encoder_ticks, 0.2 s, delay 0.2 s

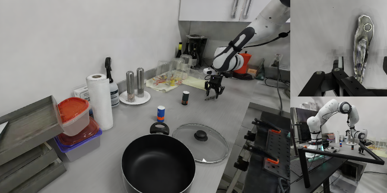R joints -53 49 14 -106 -18 151 -102, 481 -371 20, -1 4 -100, -96 27 2, 61. Camera 246 656 523, 56 -68 -48, -77 -64 1
1450,2602,2205,842,1838,3772,893,61

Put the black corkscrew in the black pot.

1470,2616,2183,852,1819,3796,906,56
